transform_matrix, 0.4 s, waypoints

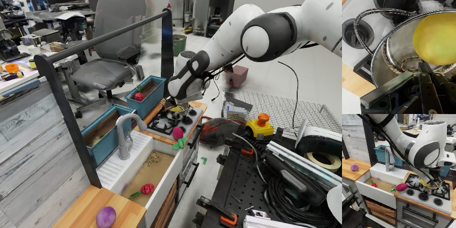R 701 -348 62, 26 -15 -96, 59 80 3, 3. Camera 282 445 695, 39 -70 -60, -87 -49 0
matrix: -0.763 0.593 0.256 0.701 0.576 0.804 -0.148 -0.348 -0.294 0.035 -0.955 0.062; gripper: 0.003

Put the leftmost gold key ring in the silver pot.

matrix: -0.755 0.603 0.259 0.707 0.582 0.797 -0.159 -0.352 -0.302 0.031 -0.953 0.066; gripper: 0.000
